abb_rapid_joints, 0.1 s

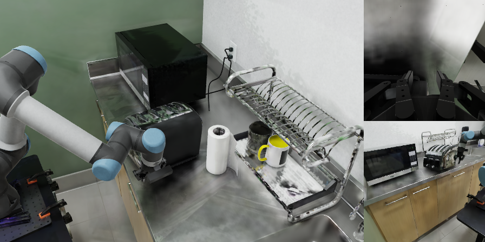R joints -227 -65 98 -110 -73 44, 529 -262 38, 7 35 -93, -100 5 -5, 42. Camera 122 -1112 1009, 44 67 -60, 83 -55 0
MoveAbsJ [-226.8,-65.1,97.9,-110.0,-73.1,43.7], vmax, fine, tool0;
g_MoveTo 42.2;

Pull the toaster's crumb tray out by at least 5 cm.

MoveAbsJ [-226.4,-64.8,97.5,-110.0,-73.0,44.0], vmax, fine, tool0;
g_MoveTo 42.3;
